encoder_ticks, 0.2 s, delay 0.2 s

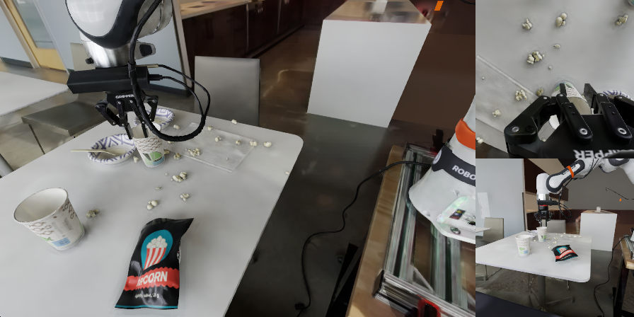R joints 20 40 2 -84 -1 124 67, 668 266 145, -1 1 -100, 72 70 0, 35. Camera 173 530 447, 46 -64 -62, -82 -57 -3
2276,2502,2068,1091,2038,3456,2807,35

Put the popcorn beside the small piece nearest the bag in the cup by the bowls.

2344,2479,2038,970,2048,3550,3017,34
